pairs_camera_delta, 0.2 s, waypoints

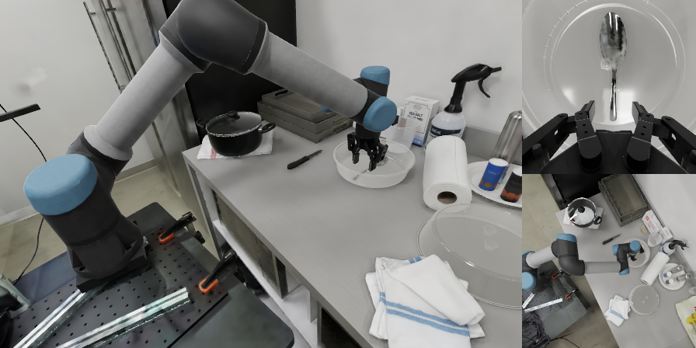R 345 -37 864, 11 82 56, 54 42 -73, 55. Camera 545, -12 -82 -56

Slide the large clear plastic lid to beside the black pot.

position x=-4 y=-25 z=-17 rotation rx=+0.1 ry=+0.0 rz=-0.6 grip=+30
